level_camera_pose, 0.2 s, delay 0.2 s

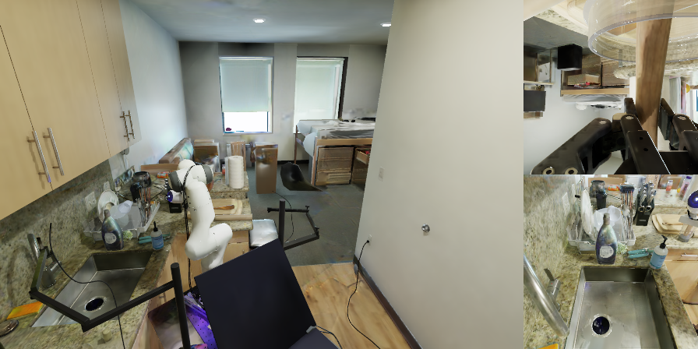R -410 790 1670, 51 39 77, -83 0 55, 25. Camera 1156, 0 34 94, 100 0 0
R397698668551539577417500555025

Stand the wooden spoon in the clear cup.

R397698668551539577417500555065
